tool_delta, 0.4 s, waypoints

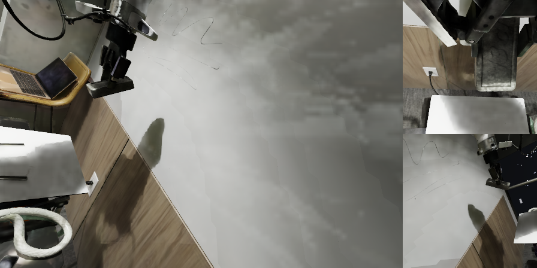R -247 155 531, 13 99 2, 76 -8 -64, 50. Camera 513, 16 24 96, 83 -55 0

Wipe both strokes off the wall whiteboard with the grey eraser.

R529499387493544497460
